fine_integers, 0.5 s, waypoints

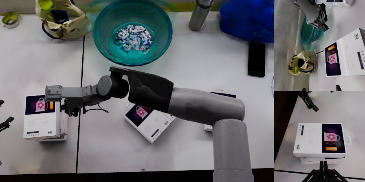R 370 246 192, -5 74 -67, 100 7 1, 0. L 352 433 224, 76 -47 -45, -53 -4 -85, 70. Camera 147 -9 1021, 32 -1 -95, -2 -100 0
37048,24598,19191,-16532,-17867,-7397,0,35184,43321,22421,-14851,18956,-13939,7040

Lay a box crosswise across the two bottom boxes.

36726,24960,18745,-16555,-17770,-7304,4000,35087,43304,21885,-14844,18958,-13941,3118
